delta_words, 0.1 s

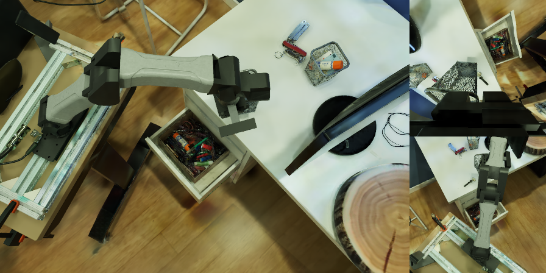R 59 864 411, 10 96 27, -96 16 -23, 3. Camera 1031, 0 96 29, 100 0 0

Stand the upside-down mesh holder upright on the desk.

R right 2 down 44 near 4 tipaway 4 cw 2 tipleft 4 close 3
